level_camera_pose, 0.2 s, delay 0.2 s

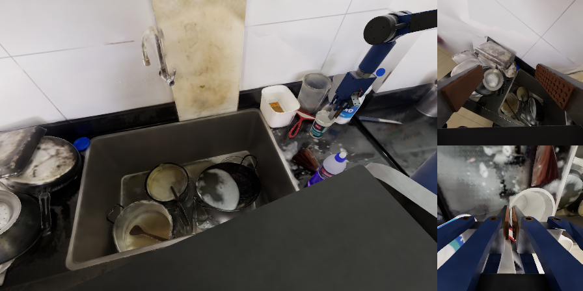R 434 585 556, -8 100 -3, -97 -8 -23, 4. L -620 247 82, -28 60 75, 71 -40 59, 75. Base. Head -21 55. Camera 730, -1 81 58, 100 1 0
R608646389492600497403492477004 L345562270472560575571460559075 B500500500 E500500

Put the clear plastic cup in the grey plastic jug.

R608642390491600498403491476000
